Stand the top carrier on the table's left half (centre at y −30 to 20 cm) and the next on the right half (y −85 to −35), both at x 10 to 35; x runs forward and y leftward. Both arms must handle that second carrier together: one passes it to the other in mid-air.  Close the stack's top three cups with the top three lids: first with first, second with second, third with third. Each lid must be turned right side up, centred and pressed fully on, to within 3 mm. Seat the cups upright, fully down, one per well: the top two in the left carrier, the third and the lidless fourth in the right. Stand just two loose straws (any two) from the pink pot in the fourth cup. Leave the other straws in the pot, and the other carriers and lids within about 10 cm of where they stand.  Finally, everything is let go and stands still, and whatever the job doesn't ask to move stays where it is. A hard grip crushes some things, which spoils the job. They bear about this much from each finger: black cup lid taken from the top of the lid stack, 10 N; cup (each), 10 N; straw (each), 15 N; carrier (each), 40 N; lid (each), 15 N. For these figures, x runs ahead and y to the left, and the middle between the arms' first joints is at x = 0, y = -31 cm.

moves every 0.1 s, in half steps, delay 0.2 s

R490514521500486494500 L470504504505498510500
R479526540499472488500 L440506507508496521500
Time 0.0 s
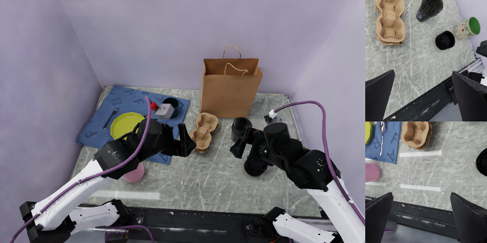C557 R551659328475569568592539495088 L501652333564546561576450458088

R479528544499470488500 L438506507510496521500
R468530557503460486500 L423496510514494521500
R463528563507452485500 L419486512516494521500
R457526572509444485500 L407482517518490523500
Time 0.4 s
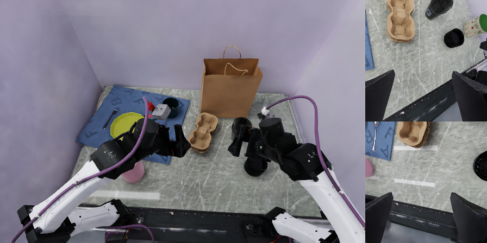C557 R550664332474573563594534500088 L495654334560550563580456459088

R454530580509440483500 L403478516520492523500
R452528582511438483490 L407472515520494523500
R450518584513436485490 L407466515522494522500
R453508586517436487493 L411466513522496522500
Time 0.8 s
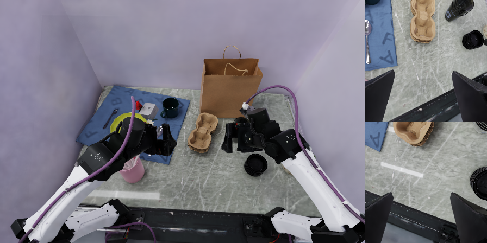C557 R545675341468580550594524523085 L479654338548552571588469463088

R453506588517436489500 L415468513522498522500
R455512588515438487500 L415468513522498522500
R457516586513438487500 L417466513524500522500
R456518584513438487500 L419464512524500522500
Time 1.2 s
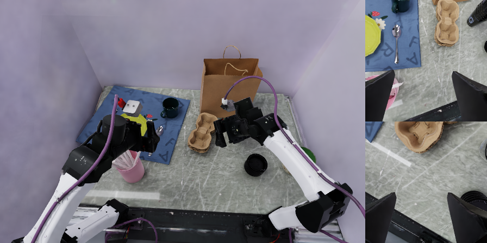C557 R540680351463583541588517545078 L466652341538552577592480467088

R462522575509438485500 L419462514524500522500
R465522567507440483487 L419466514522496520500
R469524561505442484487 L419468512519492517500
R477518540503452488490 L442472509515494513500
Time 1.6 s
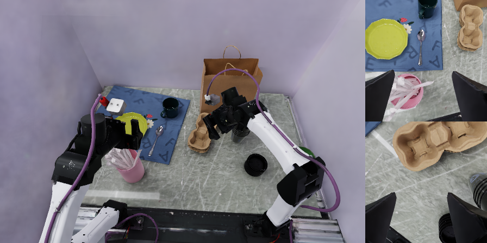C557 R533687366460586532571507570075 L449650344525548584597493475088

R475526538501452486500 L474474504513502509500
R473532540499448486500 L500476500510508505500
R470538547501454488500 L508476499508510503500
R471546538499462492500 L506478500508508501500
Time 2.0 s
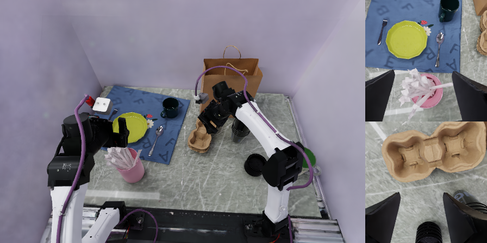C557 R530691374461589525557502582066 L441649345518547587598498481088

R477542520498472494500 L506478500508506501500
R477518512500480500500 L506478500508504499500
R479510508502486502500 L504478500508502499500
R480510504500490504500 L502480500508502499500
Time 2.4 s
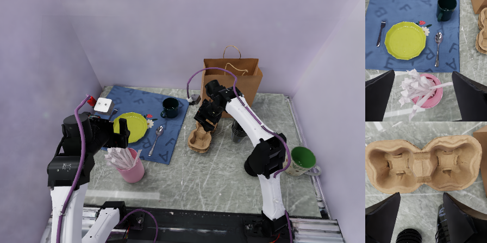C557 R528701382464592518544499590066 L441649345520546586598499478088

R480514504500492504500 L502484502506502500500
R480518504500492504500 L500490502
R480522506500492504500 L498494504
R480524504498492504500 L498498504
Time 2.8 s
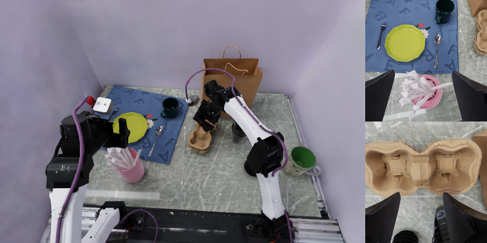C557 R528702382464592518543499590066 L442647345521544587597499477088

R480528504498494504500 L498500504
R480530504498494504500
R480522502498494504500
R480514502498494504500
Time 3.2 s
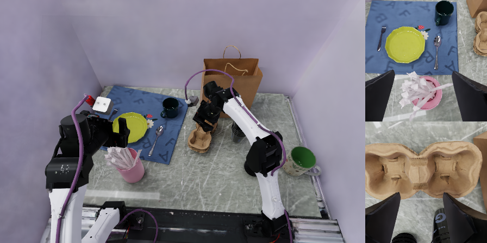C557 R527704383464592517542499591066 L442646345522543588597500476088

R482510501498494504500
R482506499500494506500
R482500499500494506500 L498504500
R482498499502494506500
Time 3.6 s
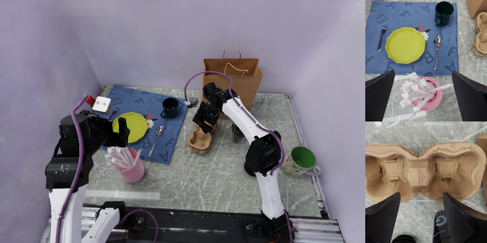C557 R527707383465592516542500591066 L442646345522543588597500476088

R484498499500494504500 L498504500
R486498499
R492500501
R498498502
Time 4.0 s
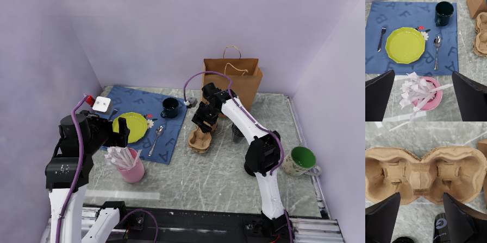C557 R525707383463592516540501592066 L442646345522543588597500476088

R500496504
R500494506
R502494504
R502498502
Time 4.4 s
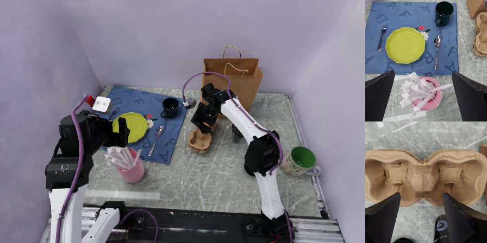C557 R525707383462591515539501592066 L442646345521543588597500476088

R504502498
R504502498
R504502498
R504502498
R504502498
R504500498
R504500498
R494514504502502502500
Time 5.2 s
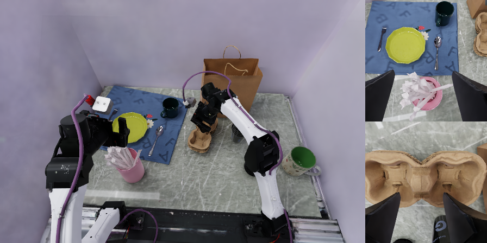C557 R524706383462591516539500592066 L442646345521543588597500477088

R487528511506502504500
R485542511
R485550509504502502500
R485542509506502502500
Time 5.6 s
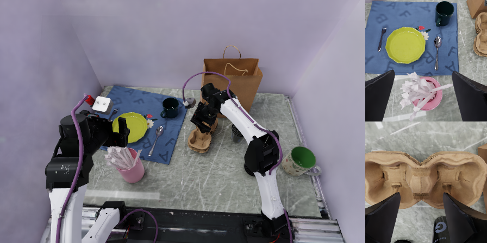C557 R524709383462591516539501592066 L442646345521543588597500477088

R485538511506502504500
R490546503502502502500
R496548496500502500500
R496536496
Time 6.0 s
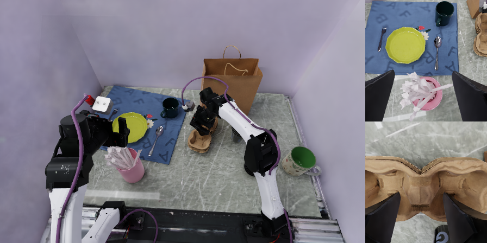C557 R523715384462591516539500592066 L442646345521543588597500477088

R496524498
R494510502502502502492
R494506502502502502492
R494506500502502500484
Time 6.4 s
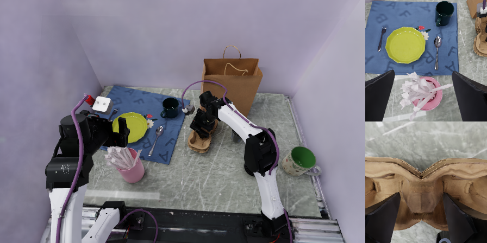C557 R524719383462592515539501592065 L442646345521543588597500477088

R494508500502502500484
R496508500502502500484
R498506498500502500484
R500502500500502500484
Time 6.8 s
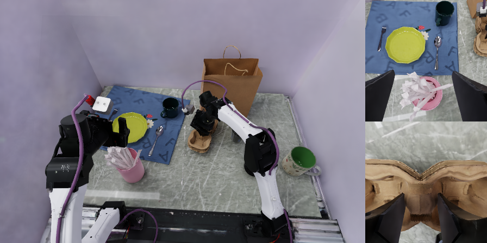C557 R523720383462591515539501592045 L442646345521543588597500477088

R500498500500502500484
R502498500500502500492
R502498500500502500492
R507486487496500496492
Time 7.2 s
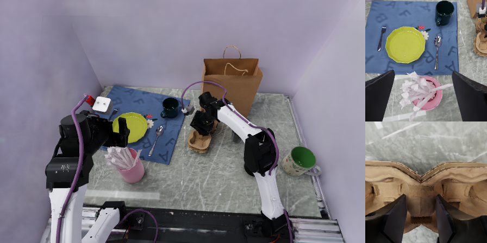C557 R523720383462591516539501592040 L442646345521543588597500477088

R514472475489500493490
R514444477490502495490
R513416481492504495490
R498396498502508500490
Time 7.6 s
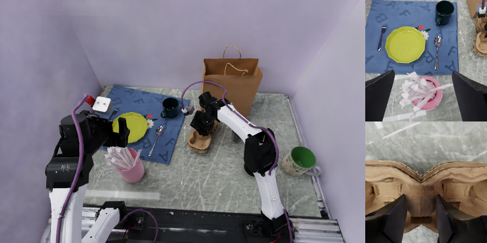C557 R523720383463592514540502592040 L442646345521543588597500477088

R487392507510514503490
R474424476506518502490
R466450447500522500490
R460464425498524498490
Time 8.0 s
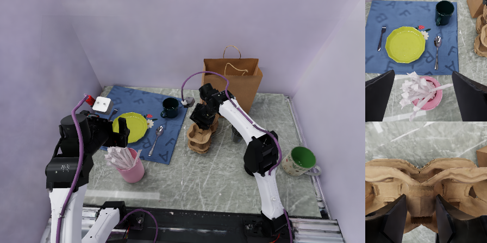C557 R521706384462590520545499590040 L442646345521543588597500477088

R454456421504526502490
R451450434510528505490
R451452442513530507490
R452460448513532507490
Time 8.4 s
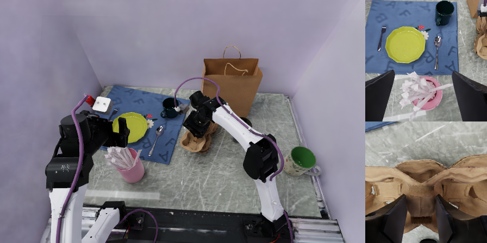C557 R515707371467593516551503586040 L442646345521543588597500477088

R452470450513532507490
R452478448511532507490
R450478448511530507490
R450480448513530507490
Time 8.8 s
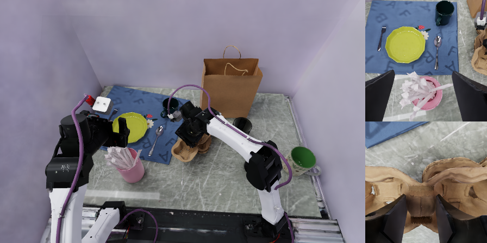C557 R506707359469593521560502580040 L442646345521543588597500477088

R452482450513530509490
R454488449513532509490
R454490451511532509490
R452490456513530509490
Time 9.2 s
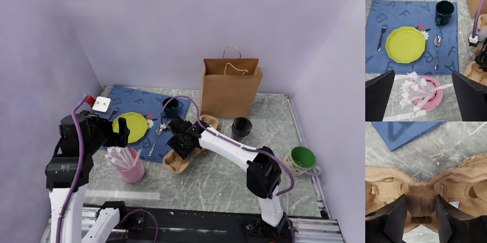C557 R498711347473593524568501573040 L442646345521543588597500477088

R450492454513530509490
R448500456513524509490
R451506460511520509490
R464502481511516509490
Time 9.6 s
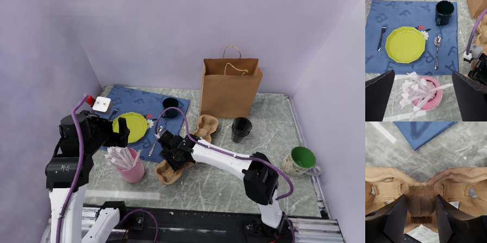C557 R491714337475593528575500566040 L442646345521543588597500477088

R479516494508514505490
R492528505506510502490
R496536504506508500490
R499530508506506500490
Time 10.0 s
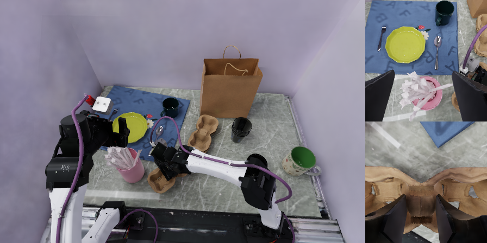C557 R485717330473591531578502562040 L442646345521543588597500477088

R497530508506504498490
R497528510506504498490
R499528512506502498490
R503528510506502498490
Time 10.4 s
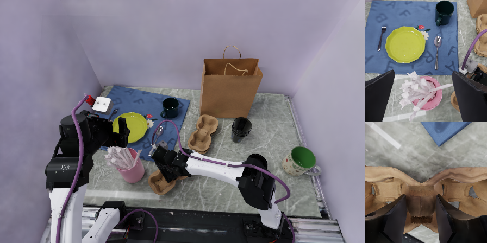C557 R485721329474591531580502560040 L442646345521543588597500477088

R503524510504502496490
R503522512504502498490
R501522512506502498490
R501518512506502498490
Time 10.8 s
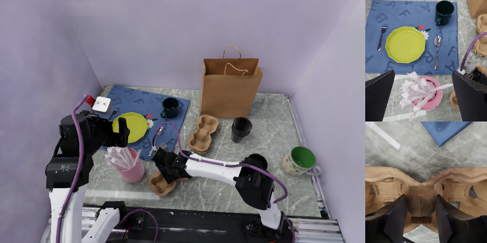C557 R486725329475592531580502560040 L442646345521543588597500477088

R501512512506502498490
R499508512
R501506512
R503506510
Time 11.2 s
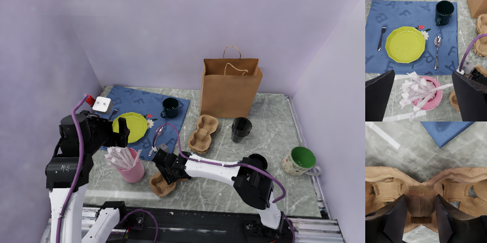C557 R486726329475592531580502560040 L442646345521543588597500477088

R503506510
R503506508
R502504506
R502502506
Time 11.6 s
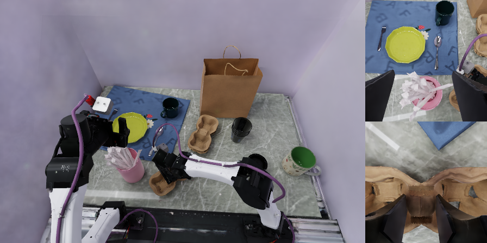C557 R486727329475591533580501560040 L442646345521543588597500477088

R502504504
R502504504
R502504504
R502504504
R502504504
R502504504
R502502504
R502502504
R502502502
R502502502500500498526
R502502504500500498526
R502500500498500498522
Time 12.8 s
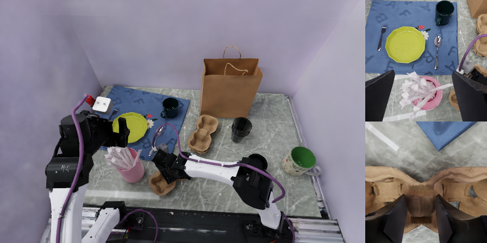C557 R486727330475591534580499559043 L442646345521543588597500477088

R494484494
R493482492496498506500
R494482494496498506500
R494482494496498506500
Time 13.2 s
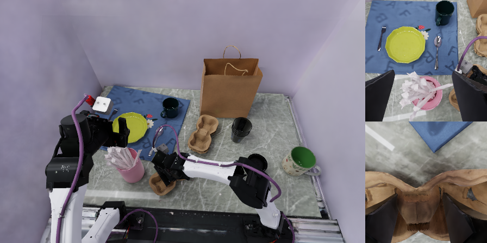C557 R487729331479591535581497559064 L442646345521543588597500477088

R501462488494496502500
R509442483494496496500
R509418493496494498500
R509402507498492502500
R516402527500486506500
R526406544501482508500
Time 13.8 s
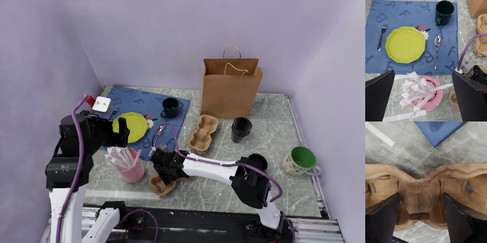C557 R487725330480593532580497560065 L442646345521543588597500477088

R541428563502476506500
R550444570502472504500
R552462570500466502500
R552468568500462504500
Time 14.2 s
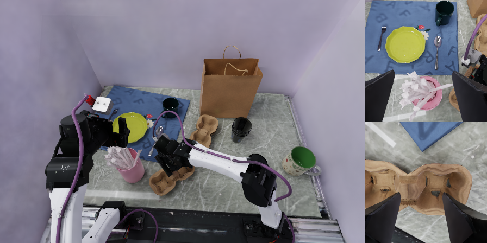C557 R490714337476592531577499564065 L442646345521543588597500477088

R550472568500460504500
R549476566500458506500
R547476566502458506500
R545480567500456506500
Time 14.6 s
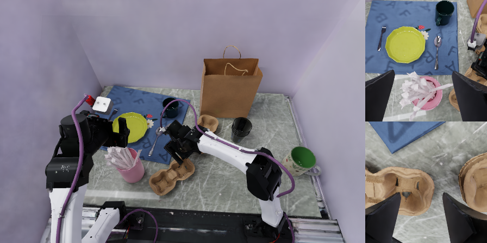C557 R501712350473593526567499574065 L442646345521543588597500477088

R545486565500456504500
R543492565498458502500
R545508565496460500500
R547518564494464498500
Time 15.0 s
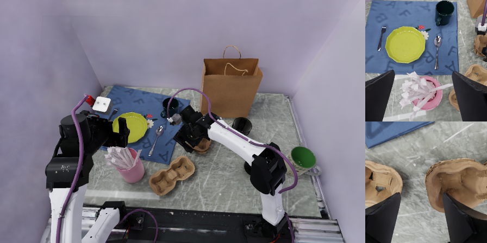C557 R508707361467591524556499583065 L442646345521543588597500477088

R533520540492472501500
R529516538494478500500
R521514532494482502500
R519512539496484504500
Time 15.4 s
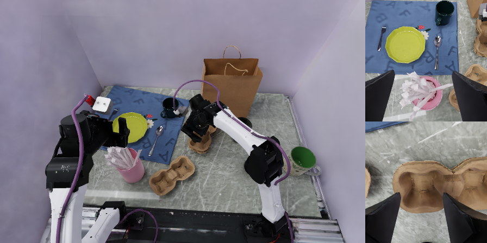C557 R516708372465592520546498589065 L442646345521543588597500477088

R516516529496488504500
R520520523494492502500
R514520519494492502500
R508518519494492502500
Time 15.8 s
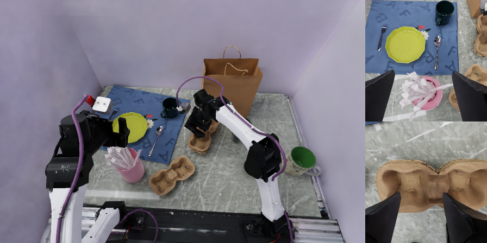C557 R519708378464591519542498591065 L442646345521543588597500477088

R507518517494494504500
R509518513494496502500
R511518511494496504500
R509516513496496504500
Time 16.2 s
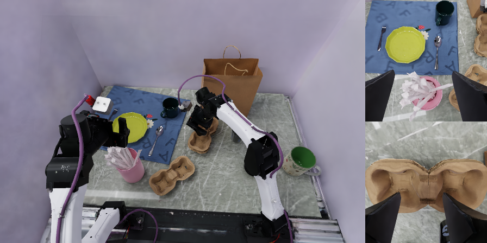C557 R520709381464591518541498591065 L442646345521543588597500477088

R507518515496496504500
R505516512496496504500
R501516508494496504500
R498514502494496504500
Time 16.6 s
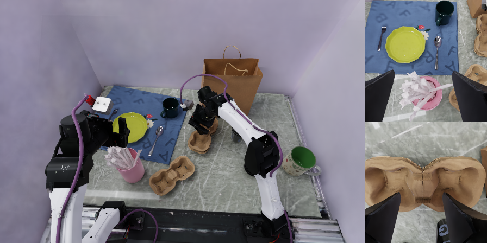C557 R522709383464591519541498591065 L442646345521543588597500477088

R496512500494496504500
R498514498494496502500
R498514498494496502500
R498512500
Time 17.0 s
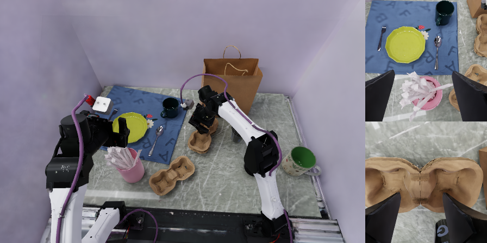C557 R522709383464591518540498591065 L442646345521543588597500477088

R500508500
hold
hold
hold
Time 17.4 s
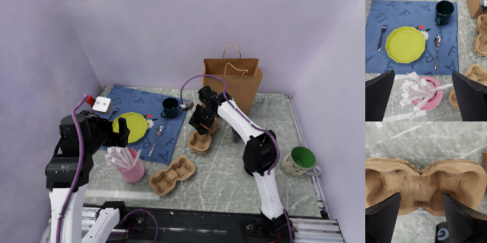C557 R522711383463592515539501592065 L442646345521543588597500477088

hold
R498512502504504502500
R498526504508508503500
R498542504506508504500
R498536504508506503500
